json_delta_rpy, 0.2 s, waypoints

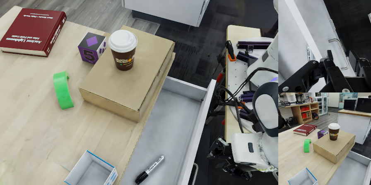R 197 395 -18, 35 -6 -93, -76 56 -32, 34. Camera 387 614 647, 11 -53 -84, -98 -21 0

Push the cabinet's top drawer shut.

{"arm": {"position": {"x": -0.2, "y": -0.3, "z": -29.6}, "rotation": {"roll": -1.1, "pitch": -3.4, "yaw": -0.5}, "grip": 0.38}}
